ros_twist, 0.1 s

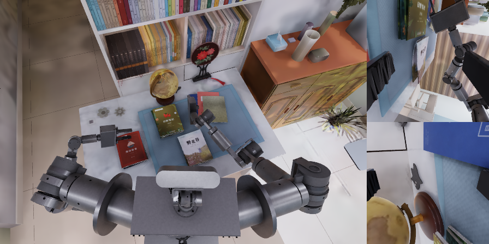R 691 -33 69, 84 15 -51, -51 -8 -86, 95. L 398 333 158, 30 -91 -29, 20 -24 95, 67. Camera -146 24 1358, 47 -1 -88, 1 -100 2

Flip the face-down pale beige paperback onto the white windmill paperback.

right_twist: {linear: {x: 0.002, y: -0.120, z: -0.001}, angular: {x: -0.03, y: 0.01, z: 0.18}}
right_gripper: {position: 0.096}
left_twist: {linear: {x: 0.000, y: 0.000, z: 0.000}, angular: {x: 0.00, y: 0.00, z: 0.00}}
left_gripper: {position: 0.066}
